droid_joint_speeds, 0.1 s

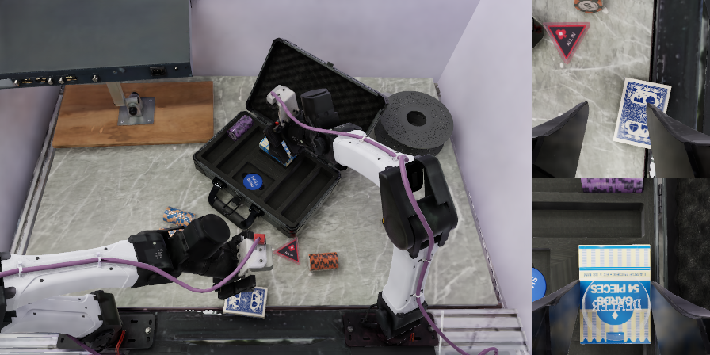R joints 23 108 73 -6 -20 -19, 437 -72 99, 52 59 -61, 76 -65 3, 64. L joints -67 67 36 -10 14 14, 95 1 105, 6 -78 -63, -100 -6 -3, 57. Camera -180 -10 958, 51 -3 -86, -1 -100 2

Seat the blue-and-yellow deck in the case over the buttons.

[-0.01, 0.00, 0.01, -0.01, -0.01, -0.01, 0.42, 0.00, 0.00, 0.00, 0.00, 0.00, 0.00, 0.35]
